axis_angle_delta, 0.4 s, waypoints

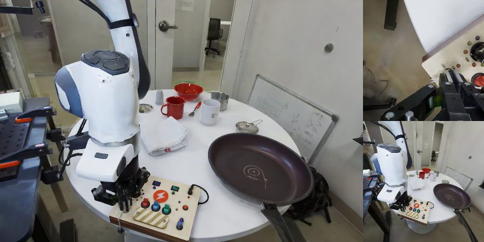R 360 -272 51, 2 0 -100, 98 20 1, 5. Camera 322 -597 474, 40 76 -51, 90 -42 7

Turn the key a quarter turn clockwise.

position: 0.1 0.2 -0.4; rotation: 0.01 0.02 -1.00 39.3; gripper: 0.0
